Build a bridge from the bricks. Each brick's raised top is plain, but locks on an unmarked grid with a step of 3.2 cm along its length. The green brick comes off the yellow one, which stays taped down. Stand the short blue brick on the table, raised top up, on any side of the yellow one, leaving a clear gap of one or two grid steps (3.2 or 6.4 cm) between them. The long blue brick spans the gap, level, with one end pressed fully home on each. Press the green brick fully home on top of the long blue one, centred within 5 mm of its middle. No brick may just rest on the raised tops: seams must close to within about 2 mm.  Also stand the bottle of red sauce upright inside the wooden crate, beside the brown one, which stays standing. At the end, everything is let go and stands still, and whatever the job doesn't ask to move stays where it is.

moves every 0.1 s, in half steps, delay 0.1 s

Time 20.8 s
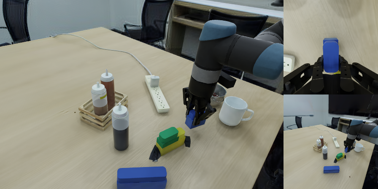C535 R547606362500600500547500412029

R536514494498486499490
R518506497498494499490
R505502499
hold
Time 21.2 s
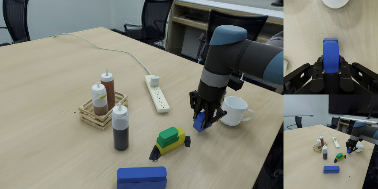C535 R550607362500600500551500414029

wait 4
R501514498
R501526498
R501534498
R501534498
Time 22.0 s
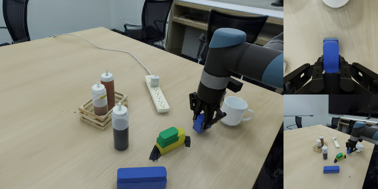C535 R550610362500600500551500414029

R499524497
R499516497
R501506498500500500524
R501506498500500500524
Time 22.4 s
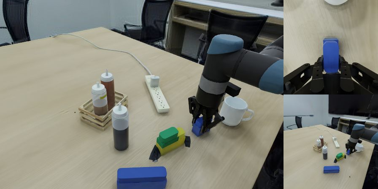C535 R550613362500600500551500414029

R501504498501500498524
R498502499501500498516
R498466499500500500505
R498430499
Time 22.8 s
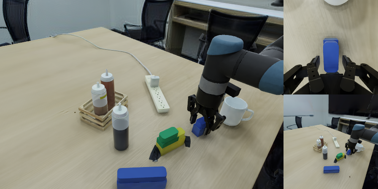C535 R550612362500600500552500414053

R500402500
R499402502
R499438502
R496472502
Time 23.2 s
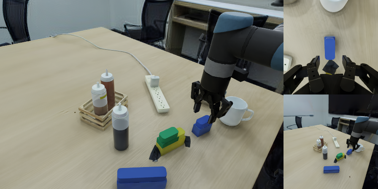C535 R550596361500600500551500414053

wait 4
R494498499
R477498491500506500500
R454498479500512500500
R430500465500518500500
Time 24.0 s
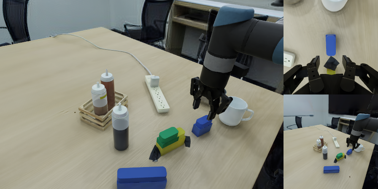C535 R546595360500600500549500413053

R412500449501522498500
R398500433501526498500
R390500419500528500500
R386504407500530500500
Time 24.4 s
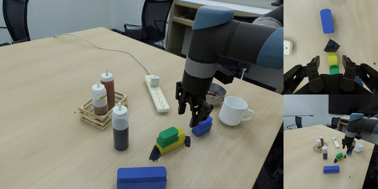C535 R529595349500600500535500406053

R388506395498530499500
R395508387498530499500
R408508386500528500500
R421510391500526500500
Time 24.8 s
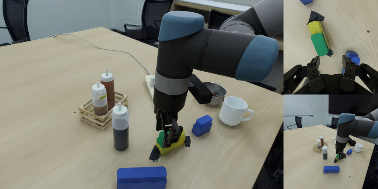C535 R508596327500600500516500401053

R434510404500522500500
R452508424500516500500
R472506450500510500500
R488504477
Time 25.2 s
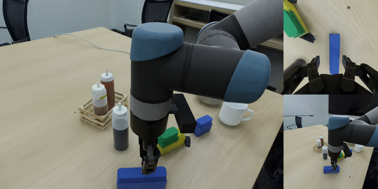C535 R500597315500600500507500400053

R497504493
hold
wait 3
R500512500
R500524500
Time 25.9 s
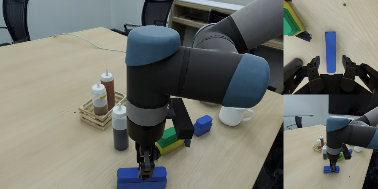C535 R499598315500600500506500400053

R500532500
R501534498
R503534499
R503536499
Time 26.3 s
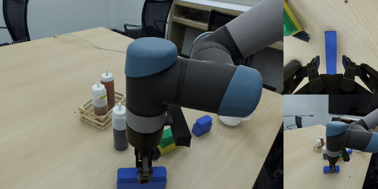C535 R499603314500600500506500400053

R503534499
R503534499
R503534499
R503536499
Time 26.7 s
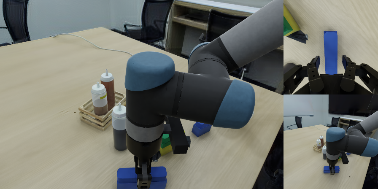C535 R499609314500600500506500400053

R503530499
R505522499501500498494
R505512499501500498494
R504508500500500500460
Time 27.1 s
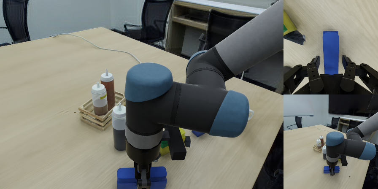C535 R499613314500600500506500400047

R503504499500500500460
R503502499500500500460
R503502499500500500470
R502502501498500499471
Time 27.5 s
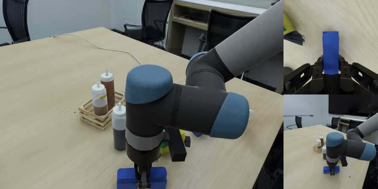C535 R499613314500600500506500400029

R502502501498500499471
R504494500498500499471
R503486502
R502446501
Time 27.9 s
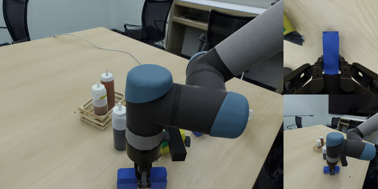C535 R499612314500600500506500400029

R499412502
R499386502
R498384503
R496424502
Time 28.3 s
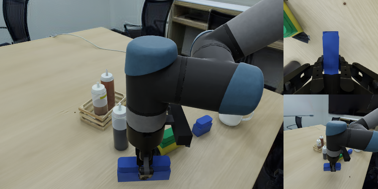C535 R500596314501600499506499400029

R496462502
R497492501
R497492501
R497494501
R497494501
R499494502
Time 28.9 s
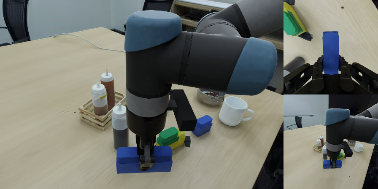C535 R499592314501600499506499400029

R499496502
hold
hold
hold
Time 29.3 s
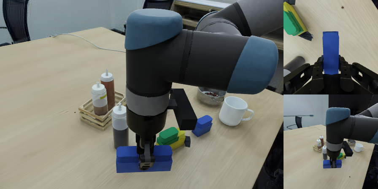C535 R499592314500600499506499400029

R504498509502498501490
R516498528502492501490
R536496557500486500490
R555496583500478500490
R572494600500474500490
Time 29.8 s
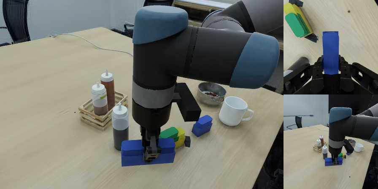C535 R504591323500600500514500401029

R587496607500468500490
R599498607501466498490
R605500601501466498490
R606500591500468500490
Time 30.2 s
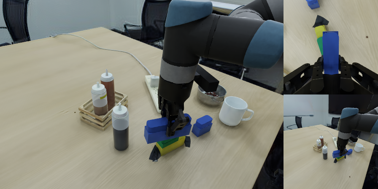C535 R523590344500600500536500407029

R599502576500470500490
R586502559500474500490
R567504543500480500490
R545504525500488500490
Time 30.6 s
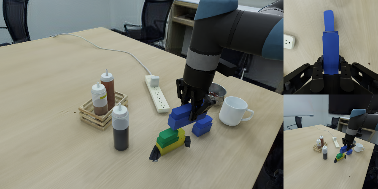C535 R537590354500600500549500413029

R523504509
R507504500
R503502499
R503504499
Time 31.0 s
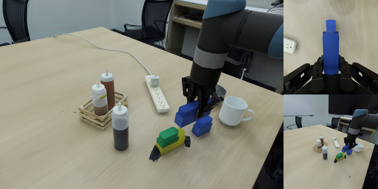C535 R539590356500600500551500414029

R504504498
R503504499
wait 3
R502518501
R503548499
R504560500
R504540500
R502512501
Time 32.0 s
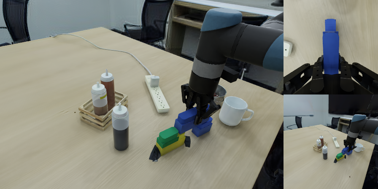C535 R540598356500600500551500414029

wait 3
R500504500
R500506500
R500506500
R500506500
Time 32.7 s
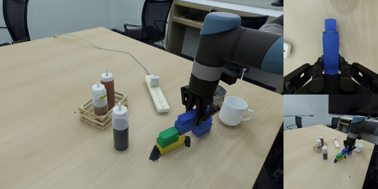C535 R540599356500600500551500414029

R501506498
R501508498
R501508498
R498506499
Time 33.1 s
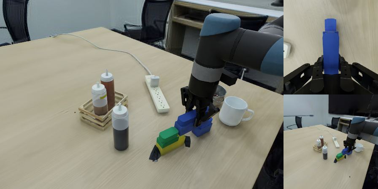C535 R540599356500600500551500414029

R499506497
R499506497
R499506497
R498506499
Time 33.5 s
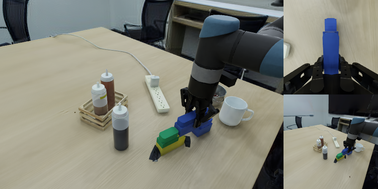C535 R540600356500600500551500414029

R499508497
R499508497
R499508497
R499506497
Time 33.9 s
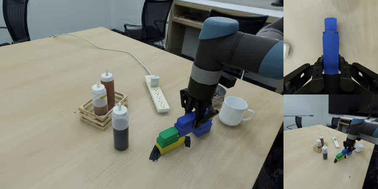C535 R540601356500600500551500414029

R499506497
R499506497
R499508497
R501508498
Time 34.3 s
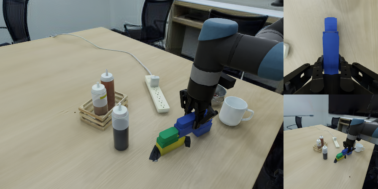C535 R539602356500600500551500414029

R501508498
R501506498
R499506497
R499506497
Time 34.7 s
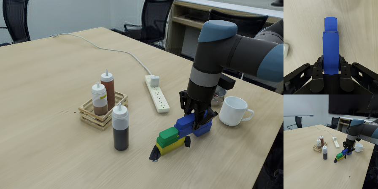C535 R539603356500600500551500414029

R501506498
R501504498
R502504497
R501504498
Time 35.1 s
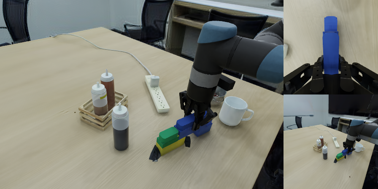C535 R539603356500600500551500414029

hold
hold
R500500500
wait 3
R500500500500500500524
